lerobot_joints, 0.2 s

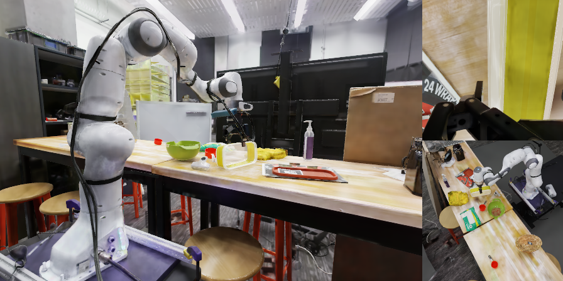R joints -11 8 -10 -110 -4 118 3, 549 -227 82, -4 -9 -99, 37 92 -10, 88. Camera -387 -553 239, 89 44 -13, 44 -90 1
{"j1.pos": -10.9, "j2.pos": 7.8, "j3.pos": -9.9, "j4.pos": -109.8, "j5.pos": -4.3, "j6.pos": 118.4, "j7.pos": 2.8, "grip.pos": 100}

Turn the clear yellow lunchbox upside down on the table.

{"j1.pos": -11.2, "j2.pos": 8.9, "j3.pos": -10.0, "j4.pos": -109.1, "j5.pos": -4.0, "j6.pos": 118.7, "j7.pos": 1.5, "grip.pos": 100}
